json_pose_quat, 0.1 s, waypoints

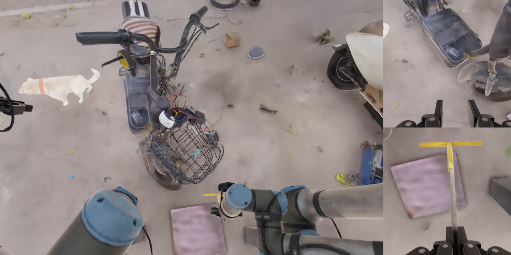R 101 -123 521, -15 0 -99, -6 -100 1, 8. L 394 560 942, 42 -17 -89, -37 -93 0, 32. Camera 77 21 1467, 43 1 -90, 2 -100 0
{"right": {"position": [0.101, -0.123, 0.521], "rotation": [0.001, 0.997, -0.028, -0.076], "gripper": 0.008}, "left": {"position": [0.394, 0.560, 0.942], "rotation": [0.044, 0.955, -0.183, 0.229], "gripper": 0.032}}

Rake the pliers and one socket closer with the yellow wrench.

{"right": {"position": [0.154, -0.165, 0.578], "rotation": [-0.007, 0.993, -0.082, -0.084], "gripper": 0.000}, "left": {"rotation": [0.044, 0.955, -0.182, 0.229], "gripper": 0.031}}
